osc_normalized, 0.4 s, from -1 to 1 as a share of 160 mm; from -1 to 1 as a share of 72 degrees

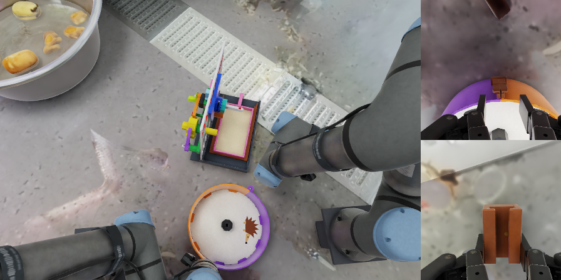R 241 -279 36, 0 0 -100, -87 -50 0, 37. L -59 85 146, 0 0 -100, 64 77 0, 38. Camera 43 84 973, 34 -6 -94, -8 -100 3

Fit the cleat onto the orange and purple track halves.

[0.000, 0.005, 0.016, 0.001, 0.005, 0.017, 1.00, 0.000, 0.000, 0.000, 0.000, 0.000, 0.000, 0.15]
